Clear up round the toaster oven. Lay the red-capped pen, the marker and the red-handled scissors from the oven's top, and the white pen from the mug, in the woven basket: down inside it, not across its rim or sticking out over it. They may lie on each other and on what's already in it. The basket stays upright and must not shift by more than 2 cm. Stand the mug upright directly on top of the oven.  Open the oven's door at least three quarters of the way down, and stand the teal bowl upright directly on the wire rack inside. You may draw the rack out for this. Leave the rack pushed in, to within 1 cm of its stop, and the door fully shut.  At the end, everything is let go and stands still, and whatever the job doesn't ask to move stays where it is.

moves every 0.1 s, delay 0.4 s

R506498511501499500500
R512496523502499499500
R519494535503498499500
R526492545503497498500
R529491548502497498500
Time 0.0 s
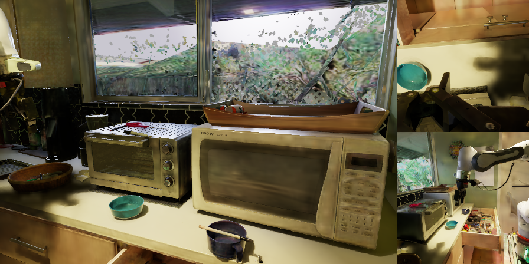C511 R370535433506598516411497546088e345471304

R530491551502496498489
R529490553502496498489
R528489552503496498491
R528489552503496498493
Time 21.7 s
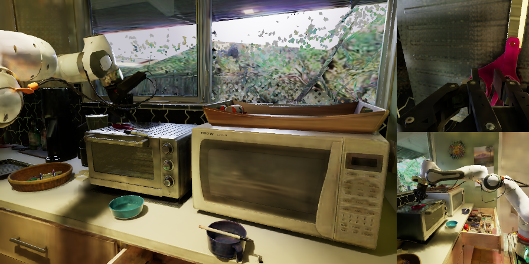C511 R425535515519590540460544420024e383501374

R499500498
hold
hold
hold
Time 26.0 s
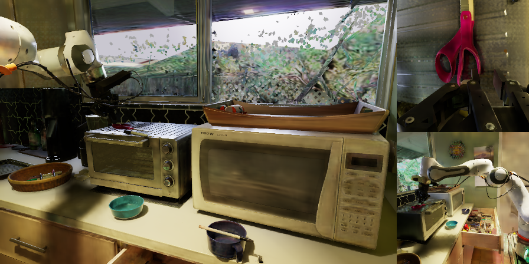C511 R411537506519593532451537421023e378492368

R505511510
R504508509
R504508508500501499477
R504508508500500499477
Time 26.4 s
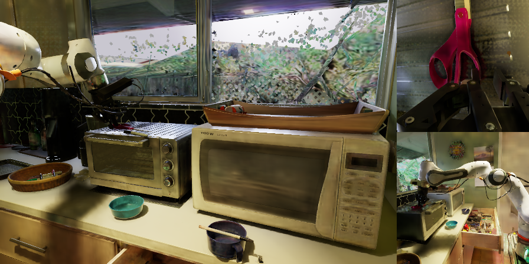C511 R411543509519593531450536421023e378494369

R504507508500500499480
R504507507500500499489
R503508506
R503507506
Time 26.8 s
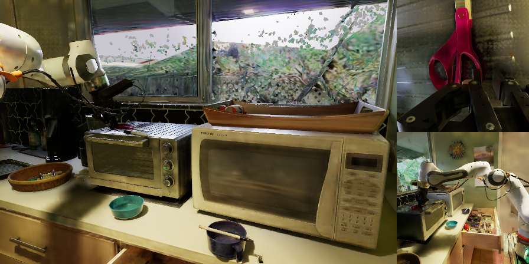C511 R411543509519593531450537422011e378494370

R503507506
R503507506
R502507505
R501507503
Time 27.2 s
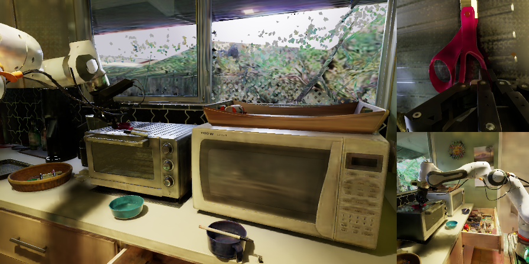C511 R412543509519593532450537422005e378495370

R500507501
R499507500
R499507499
R498497497
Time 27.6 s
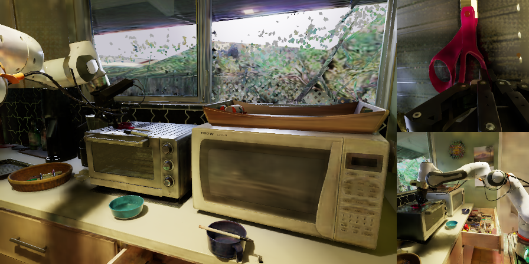C511 R412543511520592533451538422005e378495371

R497486494
R497476492
R496465489
R496466492
R496471494
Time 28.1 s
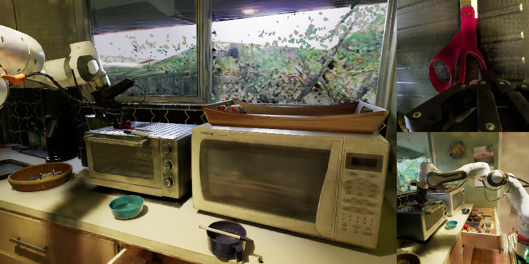C511 R413543511520593532450538422005e378496371

R496479495
R496484495
R496485495
R496485495
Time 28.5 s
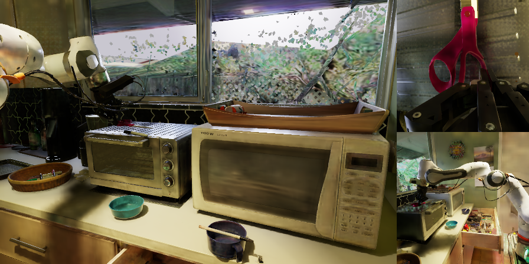C511 R413538509520593531449537422004e378496371

R496486495
R497489496
R498494496
R499497497
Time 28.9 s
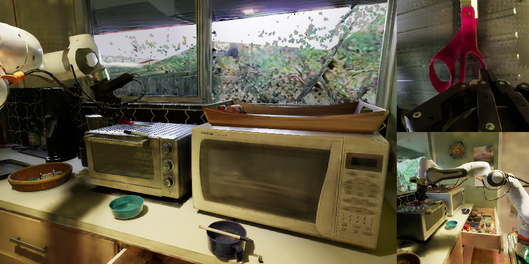C511 R412536509520593531449537422004e378496371

R499500498
R500502498
R500502499
R501502499
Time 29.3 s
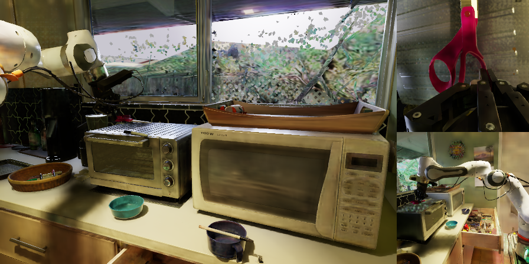C511 R412534509520593532450537422004e378495371

R501502498
R501502498
R501502498
R501501499
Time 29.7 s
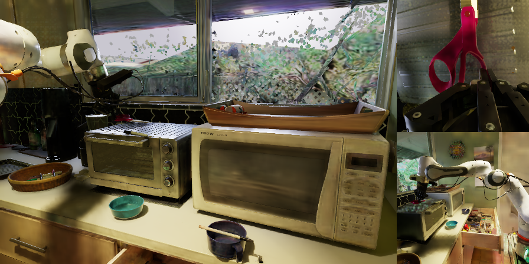C511 R411534509519593531450537421004e378495371

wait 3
R487499501
R474500503
R460500506502501500496
R451499508
R449499509503502500496
